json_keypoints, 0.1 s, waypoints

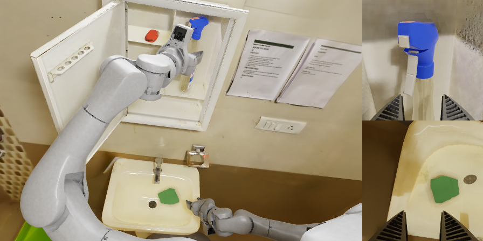R 399 -66 78, 59 -3 -81, 4 100 0, 51. L 636 3 785, 71 -61 -35, -65 -76 0, 55. Camera -5 332 1257, 58 -32 -75, -31 -94 16
{"right": {"points": [328.0, -62.2, 174.7, 397.2, -101.0, 77.9, 400.2, -30.1, 77.6]}, "left": {"points": [550.7, 76.0, 827.0, 611.3, -26.0, 785.0, 660.5, 31.3, 784.9]}}

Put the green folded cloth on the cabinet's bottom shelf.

{"right": {"points": [328.5, -62.0, 174.8, 397.6, -100.5, 77.9, 400.6, -29.9, 77.7]}, "left": {"points": [563.8, 64.1, 828.1, 624.0, -38.7, 787.8, 673.5, 18.0, 787.4]}}
